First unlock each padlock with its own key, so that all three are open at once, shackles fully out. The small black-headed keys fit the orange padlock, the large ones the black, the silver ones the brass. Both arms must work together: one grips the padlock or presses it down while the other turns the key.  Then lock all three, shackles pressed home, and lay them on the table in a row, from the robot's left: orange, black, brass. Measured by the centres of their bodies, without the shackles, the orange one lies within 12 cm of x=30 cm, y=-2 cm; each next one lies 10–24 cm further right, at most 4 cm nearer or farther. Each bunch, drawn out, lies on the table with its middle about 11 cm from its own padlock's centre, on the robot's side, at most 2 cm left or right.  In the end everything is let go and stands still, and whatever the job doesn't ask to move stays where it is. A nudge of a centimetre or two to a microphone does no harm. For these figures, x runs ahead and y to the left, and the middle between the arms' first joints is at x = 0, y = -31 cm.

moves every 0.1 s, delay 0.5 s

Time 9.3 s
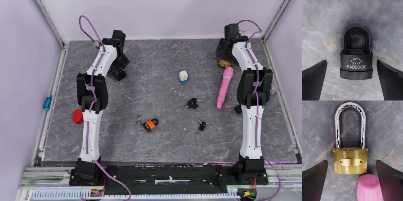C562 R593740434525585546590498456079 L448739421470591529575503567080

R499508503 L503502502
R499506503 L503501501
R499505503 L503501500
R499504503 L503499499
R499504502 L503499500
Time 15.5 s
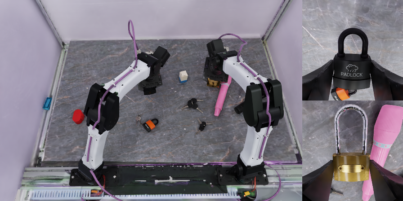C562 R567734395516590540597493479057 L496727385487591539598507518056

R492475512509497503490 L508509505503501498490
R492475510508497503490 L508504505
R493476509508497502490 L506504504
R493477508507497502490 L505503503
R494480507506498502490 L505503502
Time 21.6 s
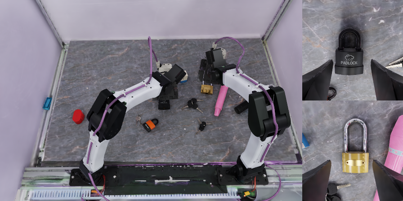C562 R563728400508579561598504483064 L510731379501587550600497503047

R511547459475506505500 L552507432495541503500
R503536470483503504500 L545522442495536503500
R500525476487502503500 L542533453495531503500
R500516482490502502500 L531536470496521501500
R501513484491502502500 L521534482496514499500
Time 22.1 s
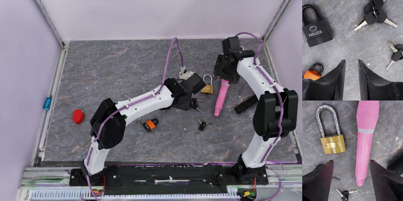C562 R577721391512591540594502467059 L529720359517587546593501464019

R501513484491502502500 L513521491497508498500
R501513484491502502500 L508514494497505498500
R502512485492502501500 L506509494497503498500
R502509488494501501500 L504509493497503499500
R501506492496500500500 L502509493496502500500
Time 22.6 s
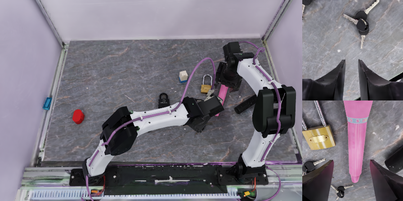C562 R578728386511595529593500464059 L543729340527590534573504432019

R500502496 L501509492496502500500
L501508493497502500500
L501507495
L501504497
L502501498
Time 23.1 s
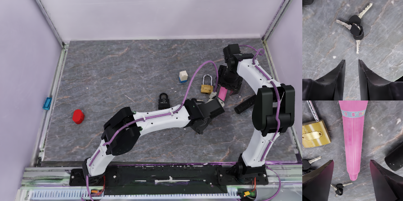C562 R579731383510597523593499463059 L545731340530589534570503429019

hold
hold
hold
hold
hold
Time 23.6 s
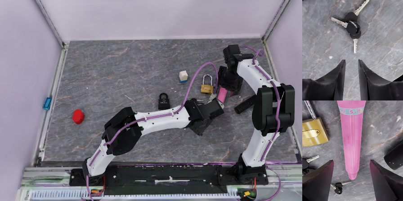C562 R579731382510597521593499463059 L545733339531590530569501428019

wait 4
R501509501501500500490
R500516501501500500490
R500520502501500500492
R500514506
R500512509
R500511508
R499512506
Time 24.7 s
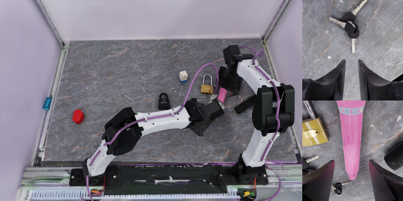C562 R579733381510597521593499463054 L545733338531590530569501427019

R500512505
R499511505
R500510506
R500510506
R500507505
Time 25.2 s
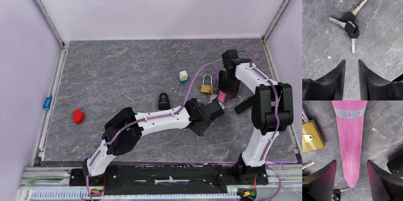C562 R579738381510597521593498463050 L545733338531590530569501427019

R500505505
R499502505
R500501505
R500501504
R500501504
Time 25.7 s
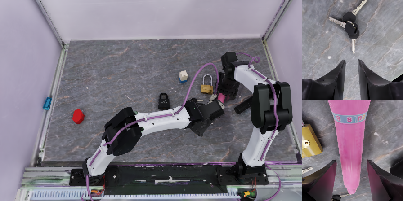C562 R579742381510597521593499463050 L545733338531590530569501427019

R500501503
R499501503
hold
hold
hold
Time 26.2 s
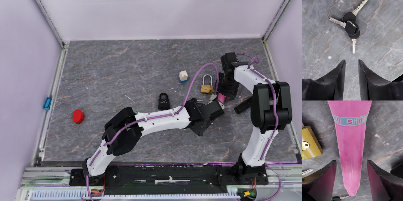C562 R579742381510597521593499463050 L545733338531590531569501428019

hold
hold
R501499501500500500474
R500499500500500500474
R500499501500500500481
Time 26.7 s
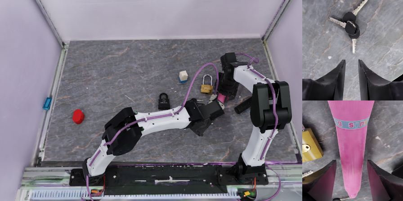C562 R579743382510597522593499463050 L545733338531590531569501428019

R500499501500500500492
R500499501500500500492
R500499501500500500492
hold
hold
hold
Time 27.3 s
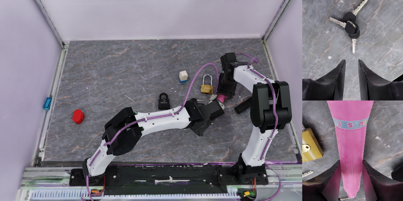C562 R579743382510597522593499463032 L545733338531590531569501428019

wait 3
R501497500
R501496501
R503495506
R504495511
R507496514
R509498514
R509499510
R507499508
R505499506
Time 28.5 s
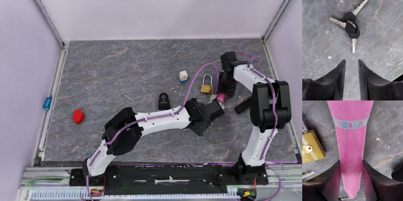C562 R579742383510597522593499463032 L545733338531590531569501428019

R505498506
R505499505
R505500504
R504502503
R503502501
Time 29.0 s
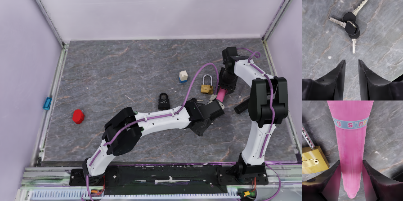C562 R581742389510597522593499462032 L545733338531590531569501428019

R502501500
R502500499
R502500499
R502500499
hold
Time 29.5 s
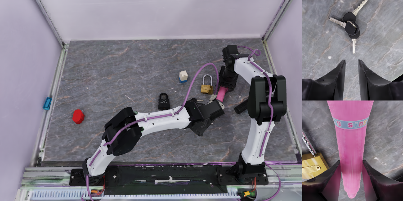C562 R582743392510597522593499462032 L545733338531590531569501428019

hold
hold
hold
hold
hold
hold
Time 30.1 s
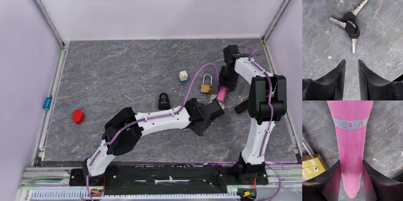C562 R583743392510597522593499463032 L545733338531590531569501428019

R500499500500500500520 L501507500
R500499500500500500520 L503514500
R500499500500500500517 L504521500500501500500
R500498500 L505528500
R500493500502500500500 L503532499
R501489500503500500500 L500535498499501503500
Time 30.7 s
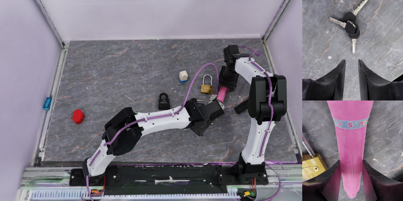C562 R583743392510597522593499463033 L545733338531590531569501428019

R501479500506500500500 L498532498499501503500
R500470500508500500500 L499528498
R500462500510500500500 L498525498
R501461500510500500500 L498523498
R501468497508500500500 L497523497
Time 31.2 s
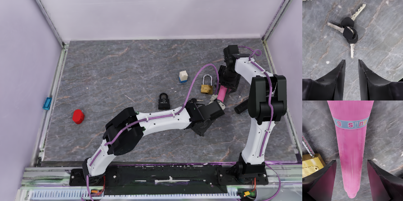C562 R582743392510597522593499463050 L547735339533589531569500428019

R501481495505500500500 L497522497499501503500
R501487494503500500500 L496522497499501503500
R501488494503500500500 L496521497499501503500
R501487495503500500500 L496521497499501503500
R501484495504500500500 L496521497499501503500
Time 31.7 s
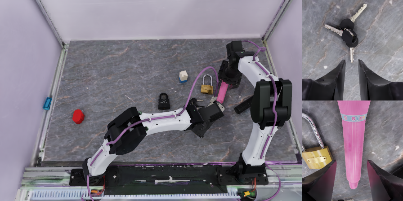C562 R582733394509595531593503463050 L548739339533589531569500428019

R501483495504500500500 L495521497499501503500
R501484495504500500500 L495519497499501503500
R501486495504500500500 L497512498
R501490495 L501503499
R501493495 L500504498
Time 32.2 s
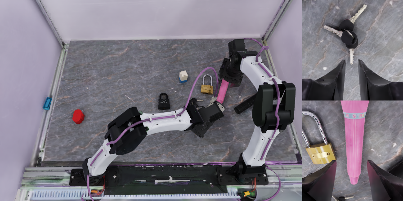C562 R582729394509593535593505463050 L548740339533589531569500428019

R501495495 L499504498
R501495495 L499503498
R501495497 L498504498
R500495500 L498503498
R500498501 L498503498
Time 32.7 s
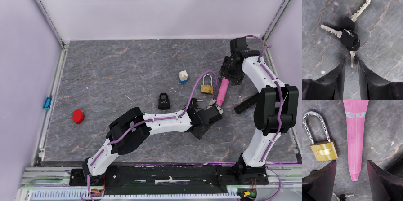C562 R582725394509592538593506464050 L547744339532590531569501427019

L498503498
R500502501 L498503498
L498503498
L498503498
L498503498
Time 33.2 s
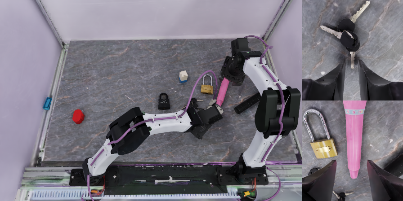C562 R583724392509592539593506464050 L547744339532590531568501427019

L498503498
L498503498
L498502498499500501482
L498500498499500501482
L497500500499500501490
L495500501
L496500501
L495501501
L495500501
L495501501
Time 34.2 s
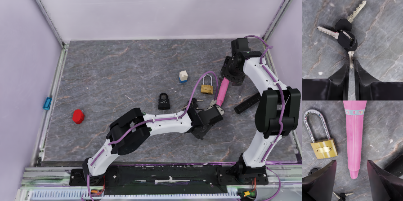C562 R583724393509591539593507464050 L548744338533589531568500427006

L495501501
L496501501
L496500501
L496500501
L496500501
L496500501
L496500502
L495496502
L496492501
L496483501
L496473501
L493453504502502502496
L492434507504504501496
L487419516512512499496
L483406525519518497496
R488497496503495503491 L476405531525524495496
R476494492506489507491 L469412537528526496496
R457488485511481512493 L464431539530527498496
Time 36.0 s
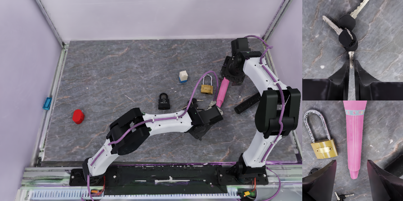C562 R583724393509591540593507464050 L544743337527592528567503426006

R443475484517474516500 L468443541531528499496
R429463486523469519500 L472449541532529498496
R423460489526467521500 L476448542532530496496
R423463489526466522500 L479446543533530493496
R423467488524466522500 L481444544534530492496
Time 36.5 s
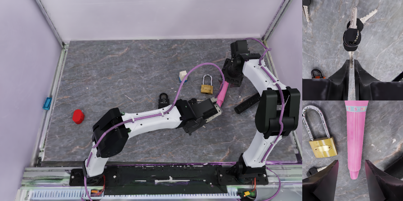C562 R580728389503592538594510468043 L531724341528590534541521411006

R422467487524466522500 L483446542534531492496
R420465486525465522500 L484448540533532493496
R418463485526465523500 L485450539533533493496
R418461484526465524500 L484451538534534493496
R416459484526465524500 L485452537534535493496
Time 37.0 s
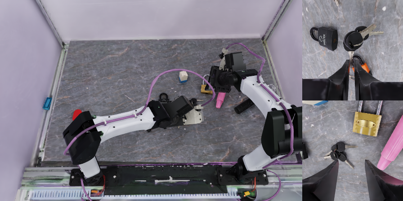C562 R559721382471581552595532502043 L514721349533584542508542410006

R415459483527465525500 L485451536535535494496
R419464485524468523500 L490451533534533494496
R425472486521471520500 L494452529533532494496
R440479491516479516500 L500453523529527493496
R451479496513485513500 L504454519526523492496
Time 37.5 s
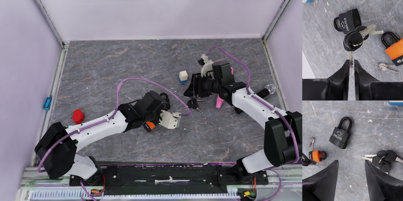C562 R532716375435559548576548544043 L498720359545576547475561425006

R467476500511491510500 L510454514522517492496
R479473502509494509500 L512454512518512491496
R486472502507496507500 L513455510516508491496
R488474502506496507500 L511457511514504491496
R489477501505497506500 L509458512513502491496
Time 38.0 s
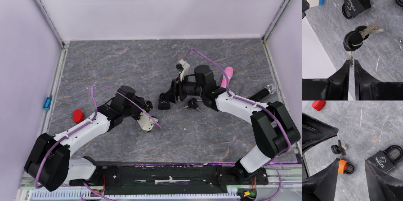C562 R506712370412535531546549574043 L486720367558568545453573451006

R490479500504497505500 L508459512512501491496
R491482500503497504500 L507462511511501491496
R494488498502498503500 L505470510509500493496
R497494498 L504480508505500496496
R500499498 L503488506503500498496
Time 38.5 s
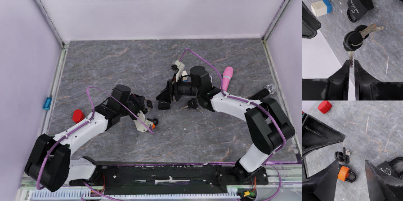C562 R502711370409530529541547578043 L487718367564564542448576461006

R501501499 L501493503
R501502499
R501502499 L499503500
R501502499 L499504499
R501502499 L499504499
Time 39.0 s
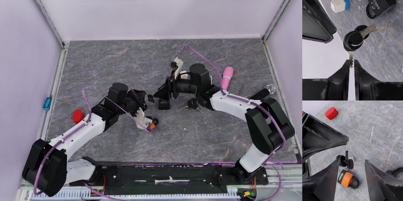C562 R499705370407525528537546581043 L489708370569555547454584470006

R501502499 L499504499
R501502499 L499504499
R501502499 L499504499
R501502499 L499503499
R502502499 L499503499
R502502499 L499503499
R496496498500501499500 L499503499
R491489498501502498500 L499503499
R486487501501502498487 L499503499
R485485507501502499487 L499503500
R487486512501502500473 L499502500
R490492513500503500481 L499502500
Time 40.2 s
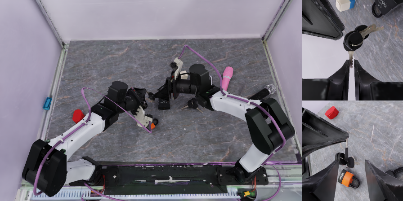C562 R499706370407525528537547581043 L490707370570554548455584471006

R492503509498502499487
R493511505497501498500
R495512504498501498500
R498511503
R501510501
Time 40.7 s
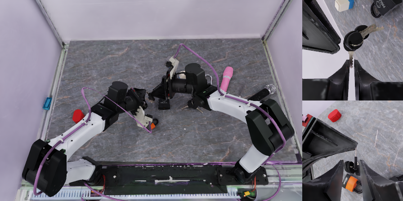C562 R494702369407524528537544582020 L489708370570554547454584471006

R503511500
R505511498
R506510498
R502507500 L501497501
R499504502 L501496502
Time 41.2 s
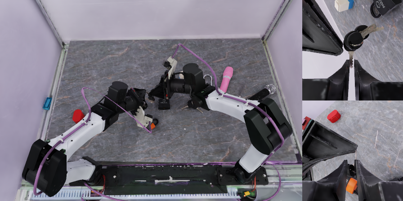C562 R493703369408525529537545581014 L489708370569554547454584471006

R498503503 L502495502
R496503504 L502495502
R493503505 L502495502
R493503505 L502496502
R493503505 L502496501
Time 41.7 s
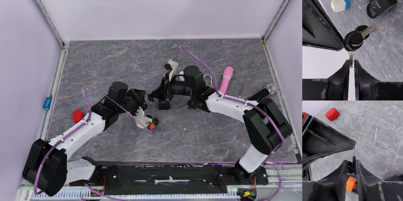C562 R494705369408526529538545581014 L489709370569556546453583469006

R494503505 L502496501
R494503504 L502497500
R494504504 L502497500
R494504503 L502498500
R495504502 L502498499
R497505500 L503498498
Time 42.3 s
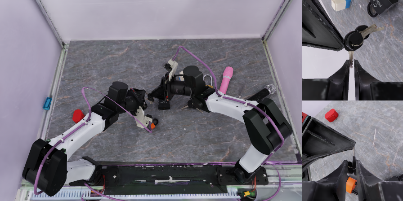C562 R494705369408525530539544581014 L489709370568556547454583469006

R498505499 L504498497
R499503499 L503500497
R501502499 L503501497
R502502499 L501501498
R502502499 L500501498
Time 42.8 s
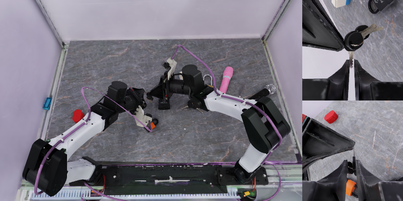C562 R492705370408525530539544581014 L488708371567555549454583469006

R502502500 L498503499
R502502500 L497503499
R502501500 L497503499
L497503499
L497503499
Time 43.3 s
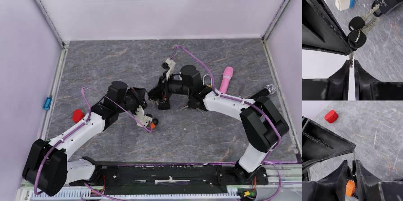C562 R491706370408526530539545581014 L489708371570553548455585471006

L497503499
L497503499
L498503499
L498503500
L498503500
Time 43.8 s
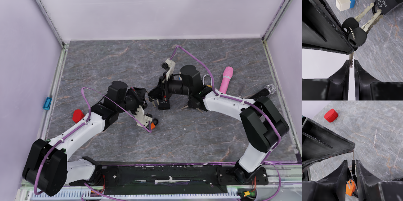C562 R492706370408526530539545580014 L489707371570553548455585471006

L498502500
L499502500
L499502500
hold
hold
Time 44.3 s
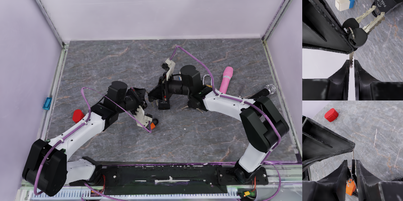C562 R492706370408527529539545580014 L489708370570554548455584471006

hold
hold
R500499501
R500500502
hold
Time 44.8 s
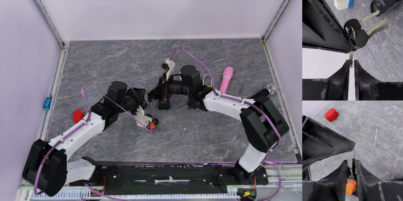C562 R492706370408527529539546580014 L489708371569554548455584470006

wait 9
R499499502
R500498501
R500498501
R500498501
R500498501
R500498501500500500486
R500498501500500500486
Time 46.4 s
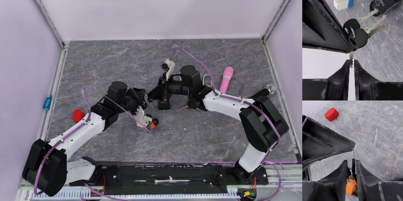C562 R491707370408527529538546580014 L489708370569554548454584470006

R499498500500500501492
R498497499
R498497499
R499497499
R499497500
R499497500
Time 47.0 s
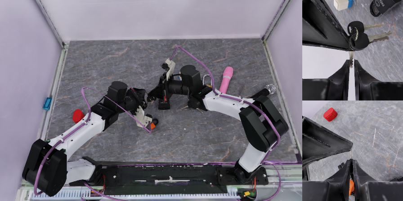C562 R492707370408527529539545580004 L489708370569554548454584470006

R500497500
R500497500
R500497500
R499498500
R499498500
R500498501
R500498501
R500498501
R499498500
R499498500
R500498500
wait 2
L500500500499500500518
L500500500499500500518
L500501499499500500516
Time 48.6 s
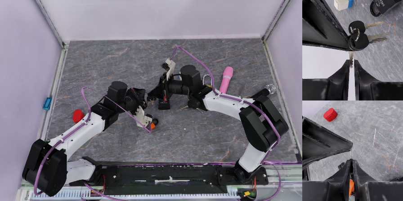C562 R492707370408527530539545580004 L489708370569554548454584471006

R501502499
R501504498
R501505498
R501504498
R502504499 L499498498
R502504499 L497497497
R502504499 L493494495
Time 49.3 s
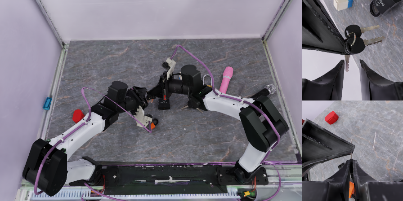C562 R491705371408524530538545581004 L489708371569555548454584470022

R501503499 L490489492
R500501511 L485484488501500499508
R500500524 L481481485501501499508
R500500544 L479482479495496500540
R501505559 L478486473489491500540
R503511566 L486494472482483500538
R503513564498499497496 L491497477477475500514
R501512554498498498496 L499504481474471500507
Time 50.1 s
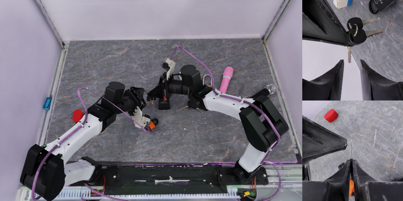C562 R491706371408526529538546580005 L486706369568554549455584470027

R501511546498497498496 L497510486472466500500
R502513534498497498496 L496516489472463501500
R501513526497498498496 L496517490472462501500
R502514514497498498496 L499516490473462501500
R501513507497499498496 L501515490474462500500
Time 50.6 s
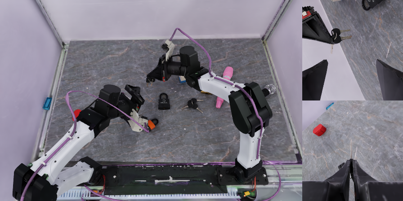C562 R491704397408524532539545580005 L482701359561562549462577449078

R501512502 L503515489475463500500
R501511503 L505517488475464500500
R501510503 L506519487475464500500
R501510504 L508521487475465500500
R501509503 L510524486475465500500
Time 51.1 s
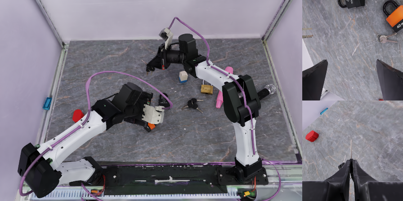C562 R491704407408525530538545580005 L485708355540580544488552416078

R502507503 L512526486474466500500
R502503501 L512529486477469499500
L512532486478472499500
R500498500 L508529489484479498500
R499498500 L507525492489485498500
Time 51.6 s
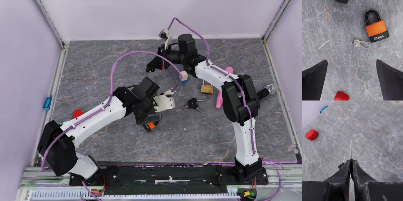C562 R491706407408526529538546580005 L488716353525591532521527406078

R499498500 L506513497495491498500
R499498500 L504507500498495498500
L501505499498497499500
R499498500 L499505499
L498505499
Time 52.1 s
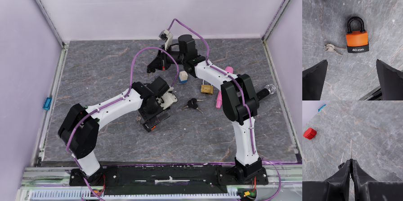C562 R491707407408527529539546580005 L492730348516598512552503415078

L498505499
L498505499
L498503499
L499502499
hold
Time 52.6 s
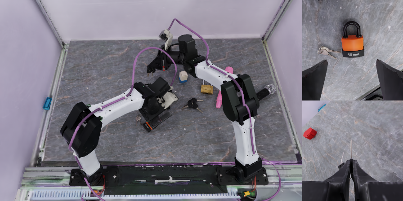C562 R491707407408527529539546580005 L494730348518598512556500417078

hold
hold
L502509501500498500487
L504517503500496500487
L505520503500496500490
